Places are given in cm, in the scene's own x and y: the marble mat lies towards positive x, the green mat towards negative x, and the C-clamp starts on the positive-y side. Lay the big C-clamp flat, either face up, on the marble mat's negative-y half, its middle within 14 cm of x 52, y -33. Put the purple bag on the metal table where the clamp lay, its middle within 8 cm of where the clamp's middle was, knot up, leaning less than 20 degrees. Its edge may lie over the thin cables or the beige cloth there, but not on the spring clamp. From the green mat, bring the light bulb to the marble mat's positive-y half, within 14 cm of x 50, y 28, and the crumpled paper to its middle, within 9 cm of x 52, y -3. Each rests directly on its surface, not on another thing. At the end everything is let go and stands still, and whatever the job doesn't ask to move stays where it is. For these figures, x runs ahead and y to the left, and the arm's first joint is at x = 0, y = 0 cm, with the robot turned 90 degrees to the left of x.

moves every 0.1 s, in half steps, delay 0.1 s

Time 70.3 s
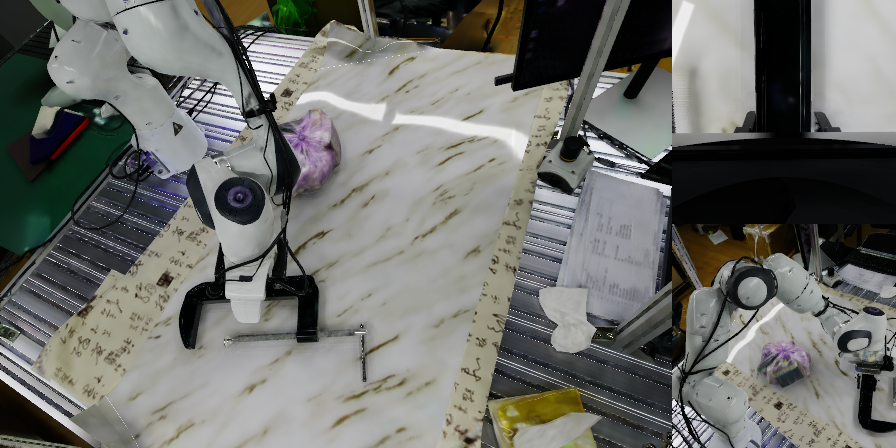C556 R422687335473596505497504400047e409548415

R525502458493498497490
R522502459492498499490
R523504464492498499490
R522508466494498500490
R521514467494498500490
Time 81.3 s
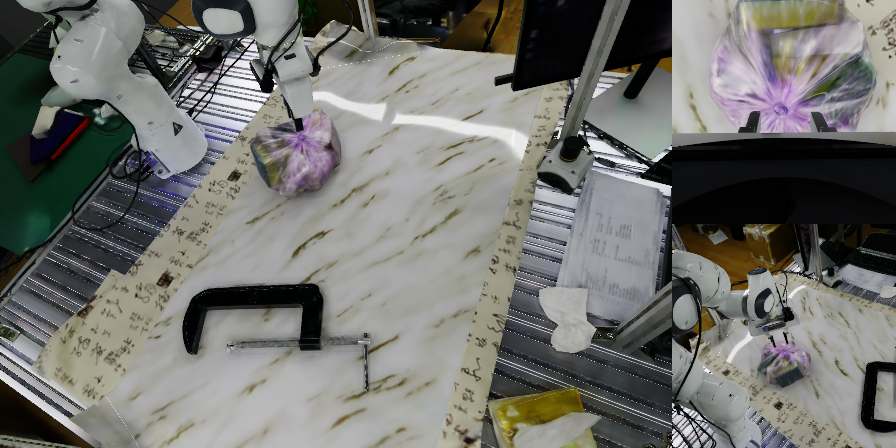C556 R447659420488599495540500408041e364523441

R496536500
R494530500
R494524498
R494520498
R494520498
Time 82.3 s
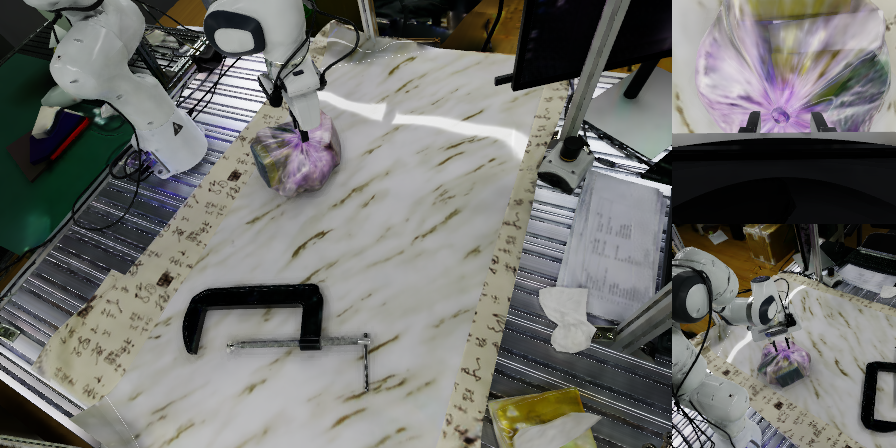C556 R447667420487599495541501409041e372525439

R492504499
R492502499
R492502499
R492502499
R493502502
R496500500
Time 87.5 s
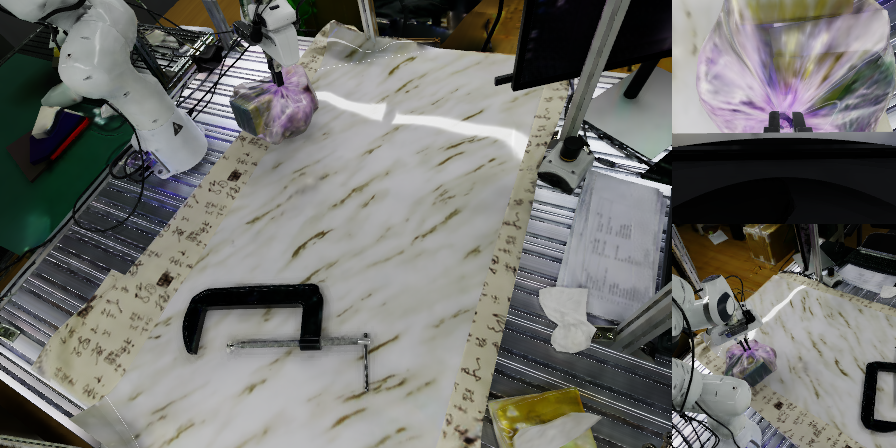C556 R434655455488599489559498419008e348524446

R463494608507484498492
R461494607507484498492
R461494607507484498492
R461496607506484500492
R461496607508484501492
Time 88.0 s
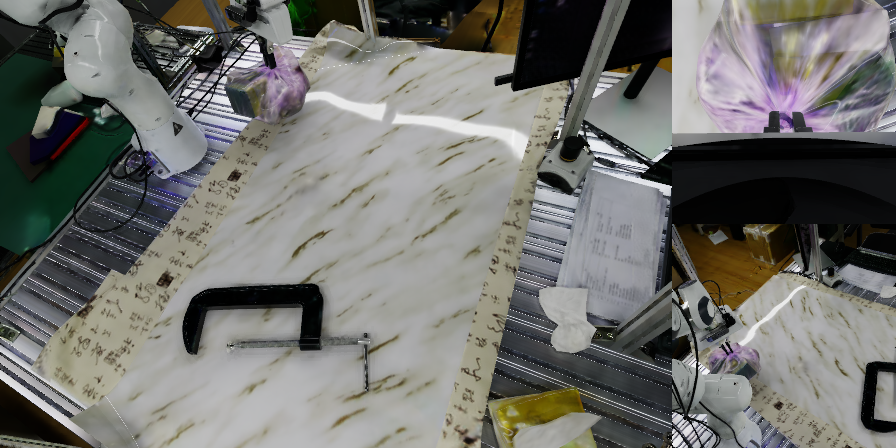C556 R428655472490599487568497426008e344524447

R462496610508484501492
R464496610508484501492
R464498615508484501492
R467512614509484504492
R469524608509486505492
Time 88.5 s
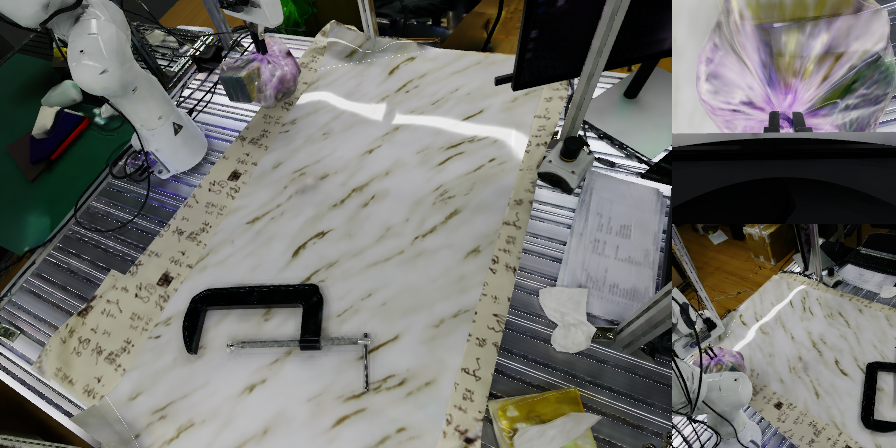C556 R421655487493599486576496435008e343524447

R478528590510492508492
R486544576510494508492
R493550564510498508492
R495554556510498506492
R497550552510498506492
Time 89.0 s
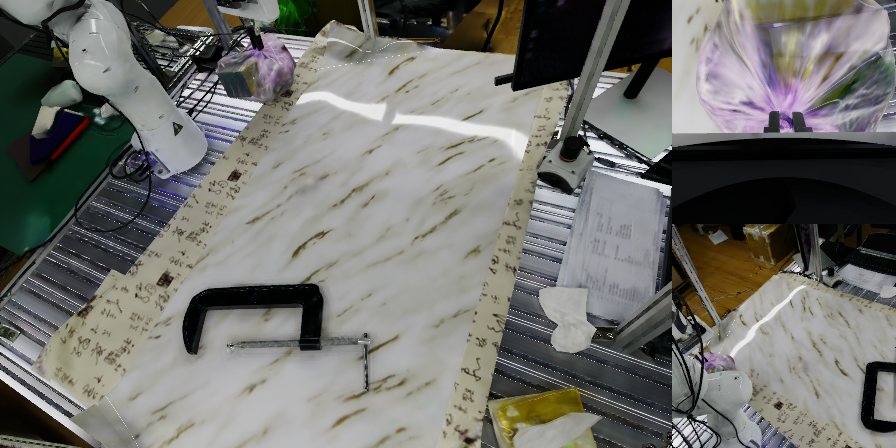C556 R417659497494599485579496439008e347524450

R502538546509498505492
R505532538507500505492
R506528534506500502492
R507526531506500502492
R508528529506498502492
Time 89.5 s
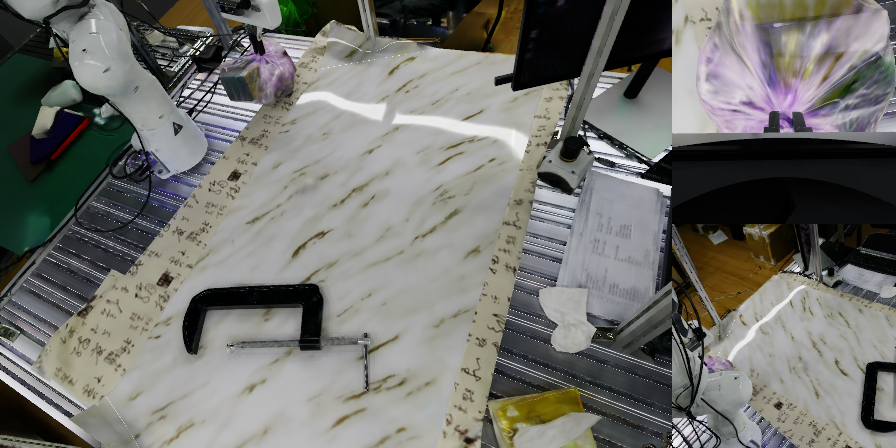C556 R416664499492599486580498440008e354524452

R508530529506498502492
R509532527506500502492
R509528527507500503492
R510522525507500503492
R510518525507500503492
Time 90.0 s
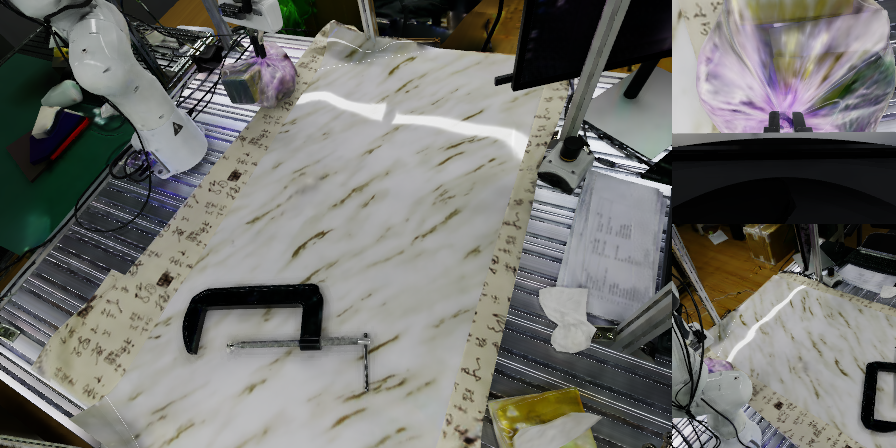C556 R416667500492599486580498440008e357524453

R510514523506500500492
R510512523506500500492
R510512523506500500492
R507510520
R505508515
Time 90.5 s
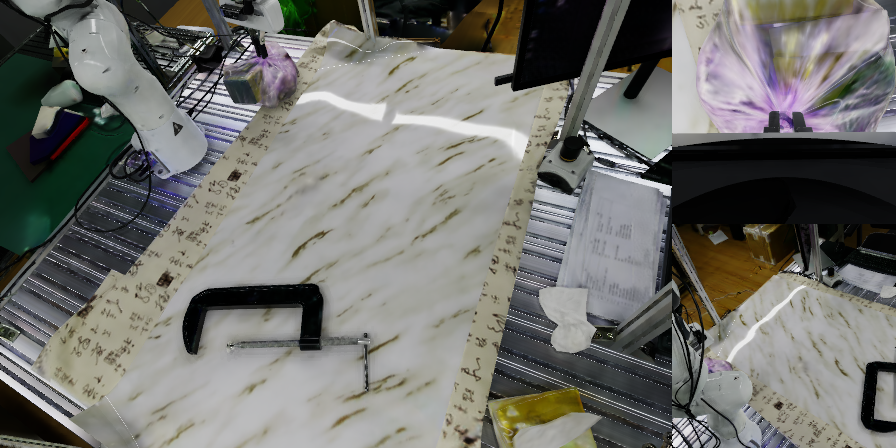C556 R416668501493599488580499440008e359524454

R503506508
R500504504501500503525
R498502499500500500526
R499500497500498500518
R499498497
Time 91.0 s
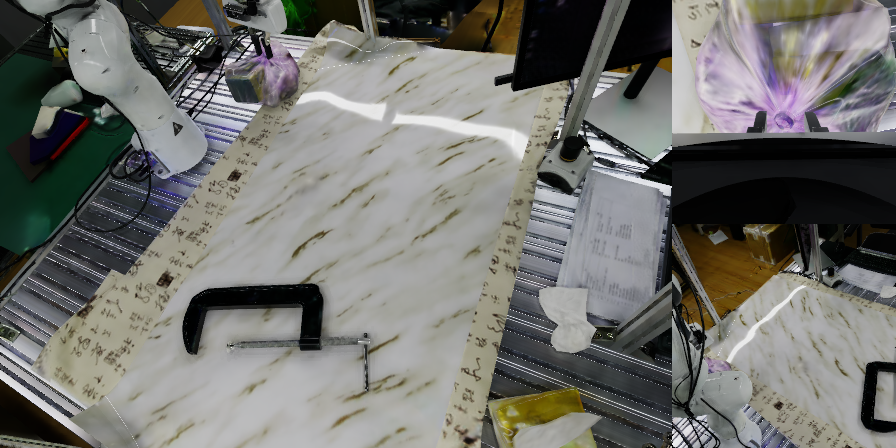C556 R417669503491599489580500440031e362524455

R499498497
R500498496
R500498496
R500498496
R500498496
R500498496
R500498496
R500498496
R500498496
R500498496
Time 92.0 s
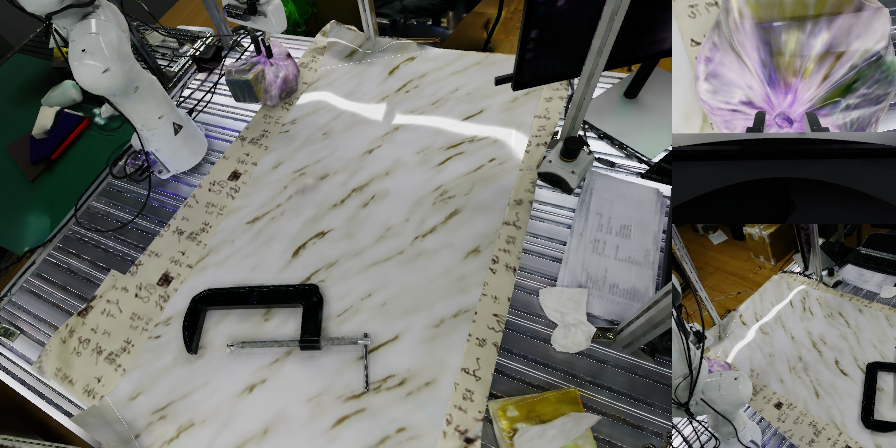C556 R417669503491599489580500440032e362524455

R500498496
R500498496
R500496496
R500496496
R500496496
R499496497
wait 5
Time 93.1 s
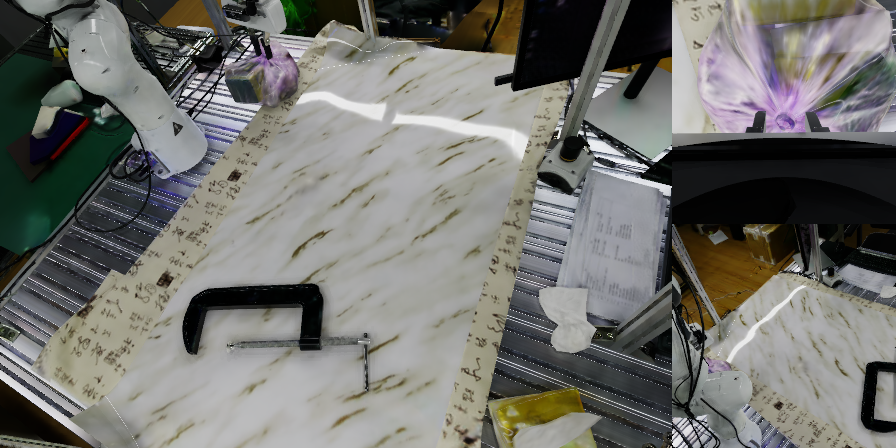C556 R417669503492599489580500440032e360524454

hold
R490452505500498500500
R481404505502494501500
R451368511505484498540
R426346519508472495540
R405362523510466491535
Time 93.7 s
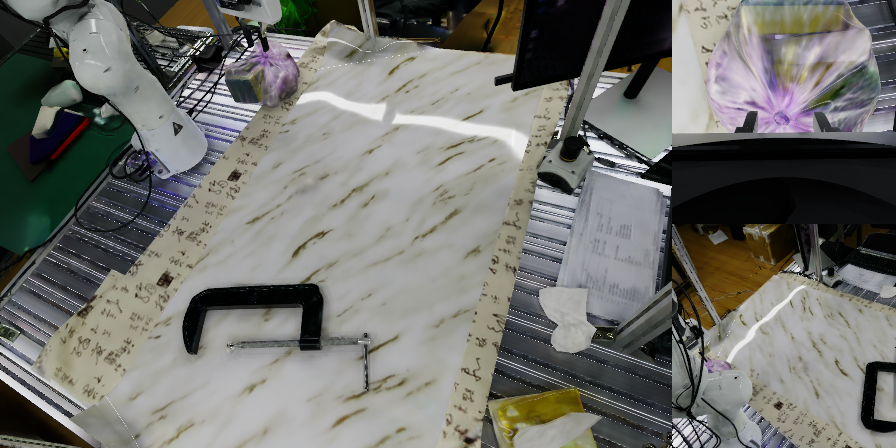C556 R414659503491599488583501444056e350524450

R392388518512466492515
R392420512511468494505
R398442510511470498500
R424462509510478502500
R425466512512478502500
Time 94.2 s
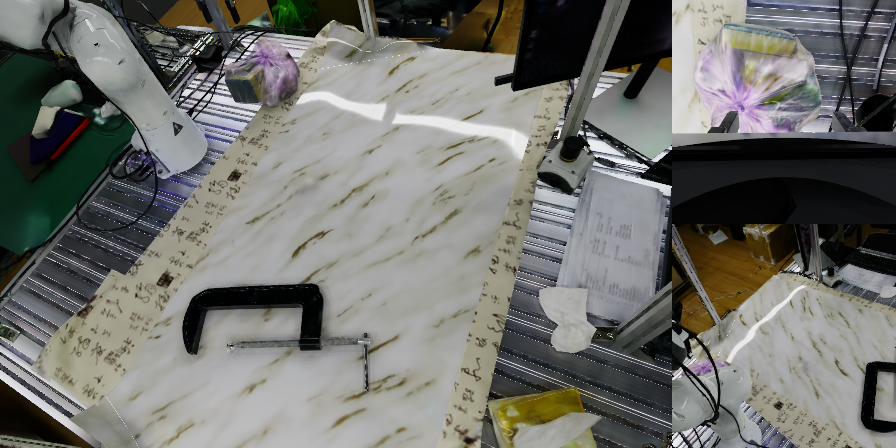C556 R397640506499600491593497463080e323531432

R420464514511478504500
R430470514509482505500
R421468515509480504500
R414466516511478504500
R428474515509482504500
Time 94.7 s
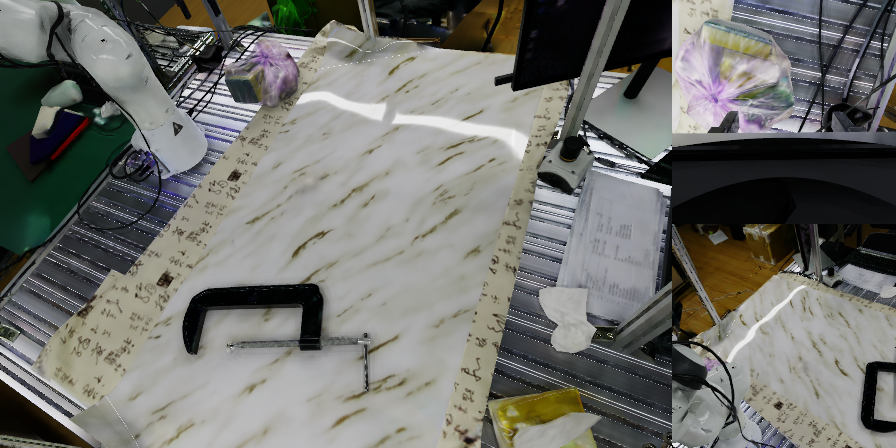C556 R386635507501600494597498476080e317537419

R420474514509478504500
R413474514509476504500
R427480512507480503500e488536448
R420484512507478503500e491536447
R412486511507474503500
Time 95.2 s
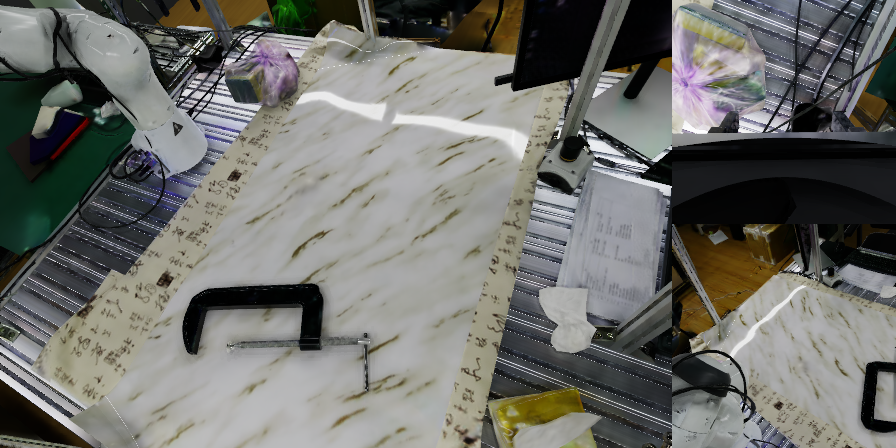C556 R373631509501600497599498489080e316543408

R401490511505468504500
R391494509505464504500
R386496505503462503500
R384496500502460505500
R386496495502460505500
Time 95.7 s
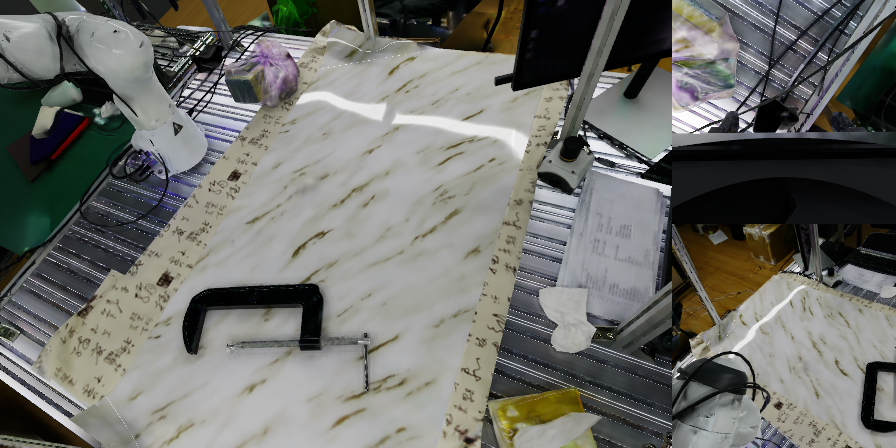C556 R358630511502600499600498509080e318547399

R386494490502460505500
R388494485502460505500
R388494478502460505500e530530450
R389492472502464505500e530532450
R390490468500466504500
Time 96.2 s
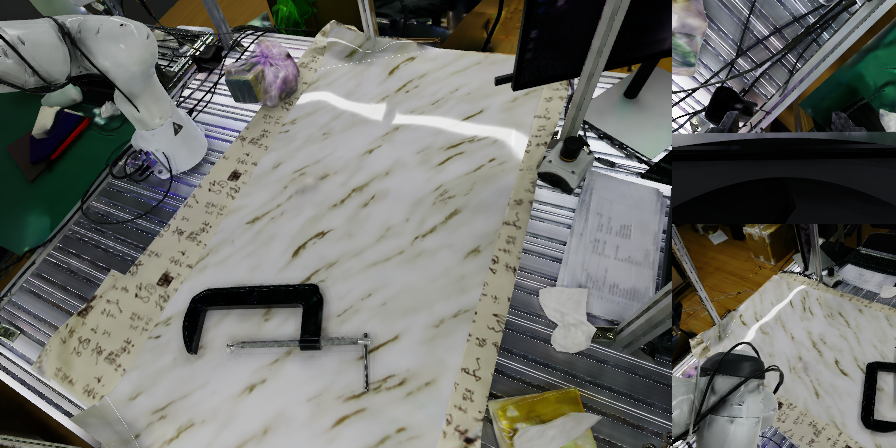C556 R340631508502600499594498533080e324551390

R392490463500472504500
R392488458500476504500
R392488452502484505500
R394488448502490505500
R395488444502494505500
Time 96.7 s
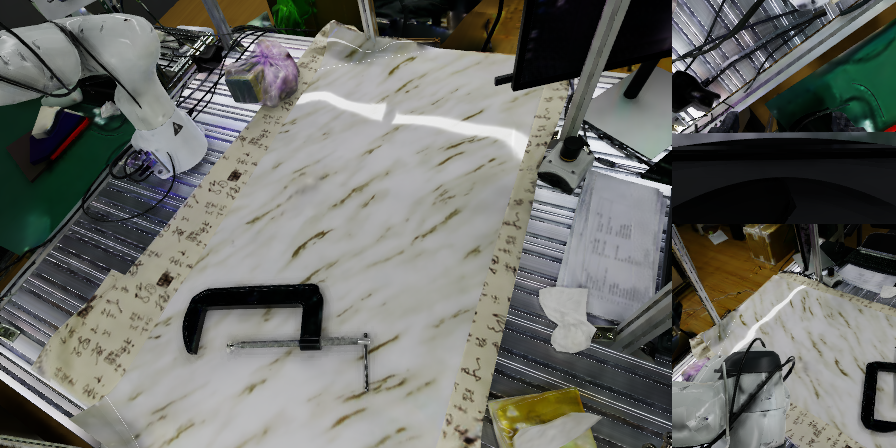C556 R324631501502600499588498548080e331556382

R395488444500494504500
R391492456500496504500e518524477
R386498469500496504500e502508494
R382502489
R382506501499496504500
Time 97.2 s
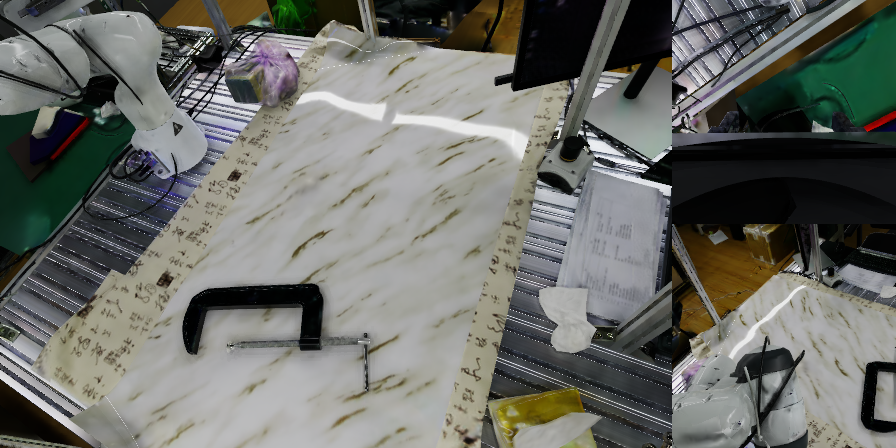C556 R308632493502600501585498552080e335561377

R380508516496496505500
R377512530495496507500
R375516540492496510500
R373518545489498511500
R372518547487498510500
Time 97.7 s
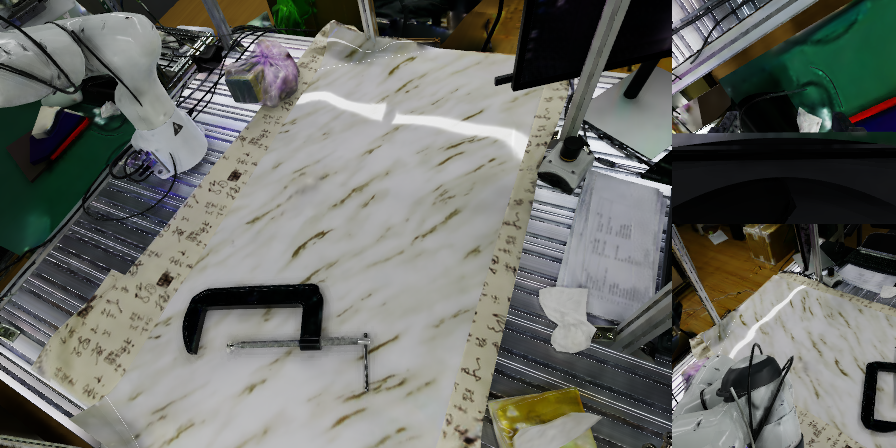C556 R293634496505600505583493556080e329559381

R370516548489498511500
R367516549489496513500
R367514549490496513500
R367514549490496515500
R367512549490498515500e459442617
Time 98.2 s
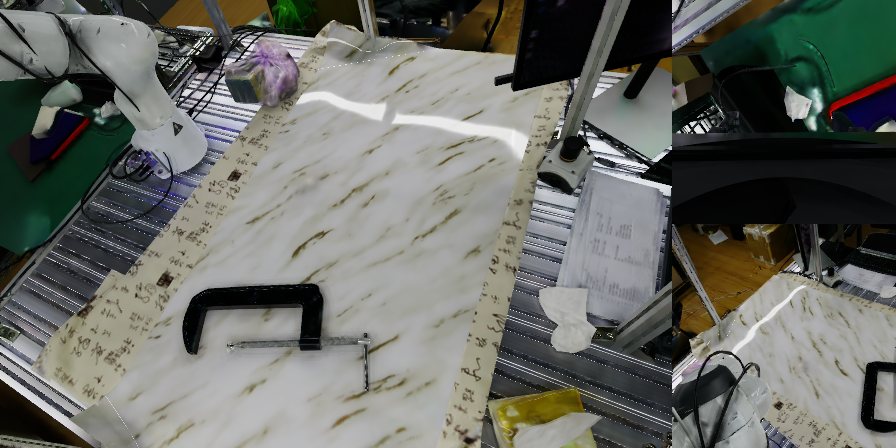C556 R278639505507600504580492559080e317552394

R367510549490498515500e462448616
R367506549492498516500
R369502550492492516500
R371498551492488516500
R371496551491478518500
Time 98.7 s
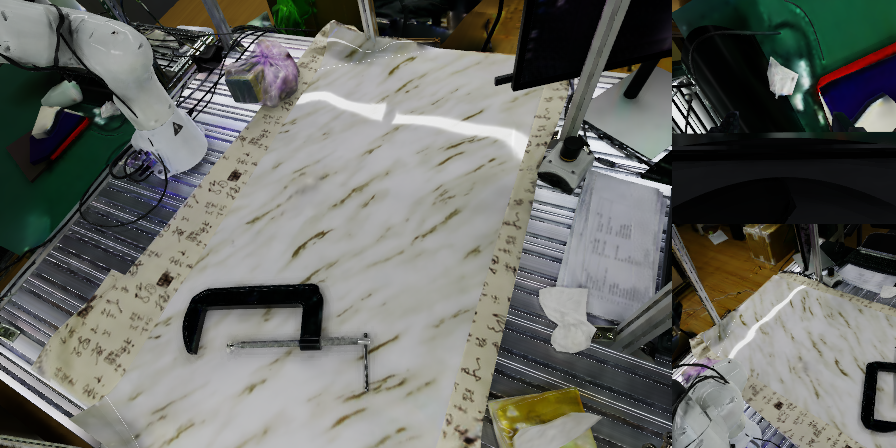C556 R262646514506600502578494562080e307549409

R370492553488470519500
R369488555488462521500
R369484555487456523500
R367478556484454524500
R368474554484452524500
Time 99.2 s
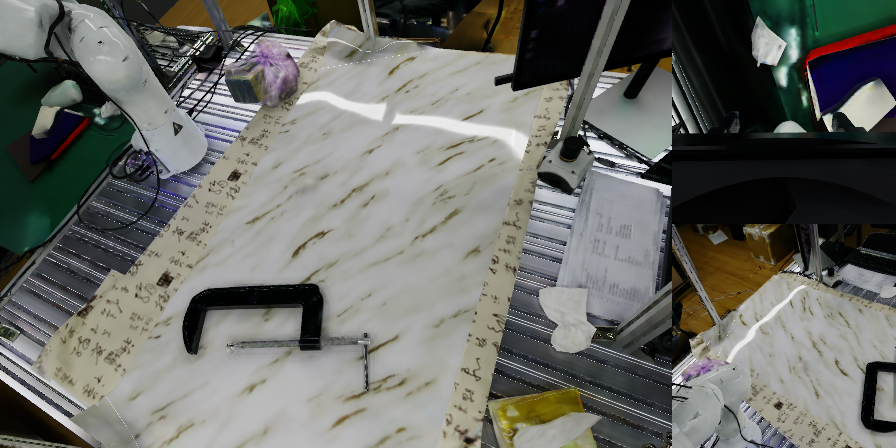C556 R247653523504600497565499576080e298551425

R366472551484452524500
R365470551484452524500
R366474551485452522500
R368482554486452518500
R371496555487452516500
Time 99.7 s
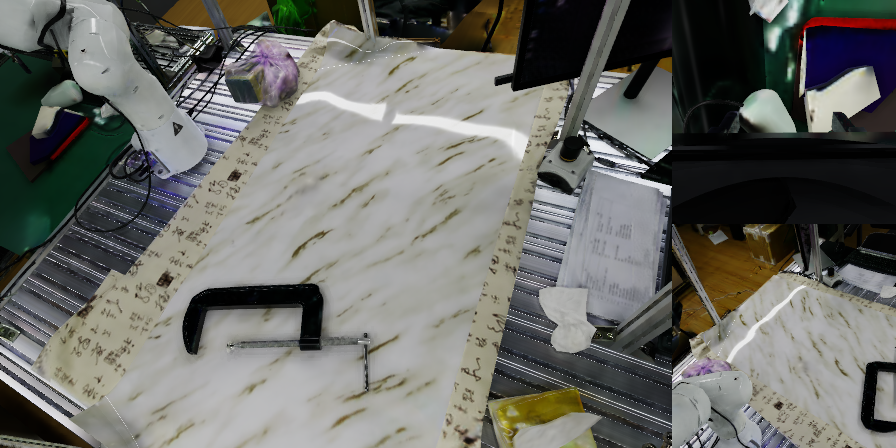C556 R233658531500599486540513591080e291556443

R373508556490450515500
R379520552490450515500
R384524550490450513500
R402498537494464515500
R409492531497472514500
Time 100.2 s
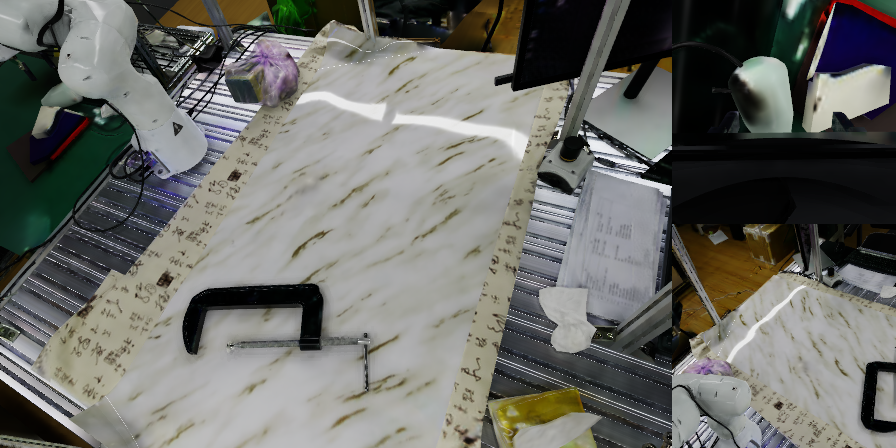C556 R222671538504597476513523596080e285570459

R413482524499476514500
R416476519500478517500
R420462518500484517500
R425458516502488518500
R430454516502490518500
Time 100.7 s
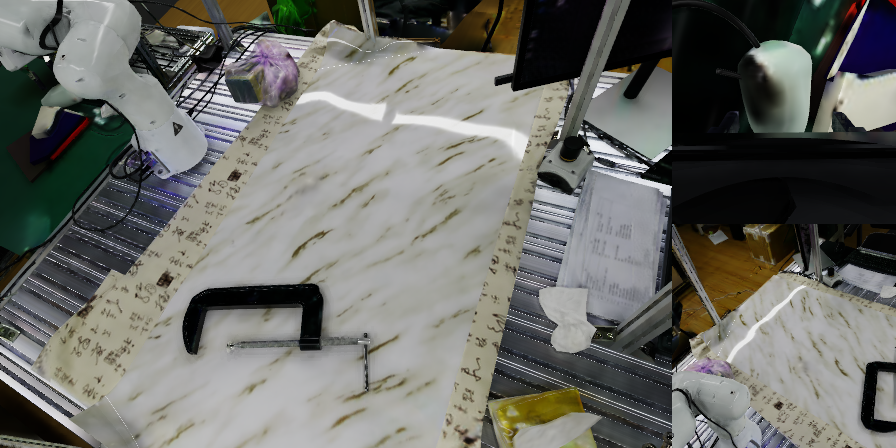C556 R219681540508596473501527596080e282581466

R430452514502492518500
R431450512502494518500
R431448512504494517500
R433446513504494517500
R431444512504494519500
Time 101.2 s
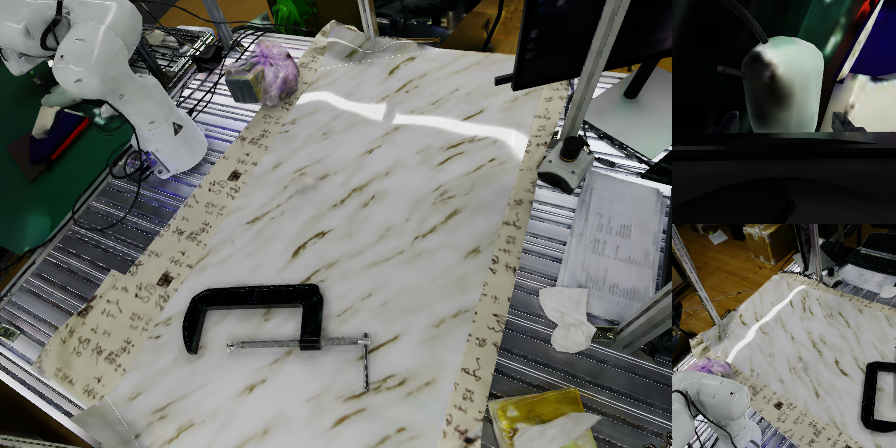C556 R218686541509596472499528596080e282585468

R430444514504494519500
R430438516504496519500
R431434516504496519500
R430430516505498519500
R430426514505498519500
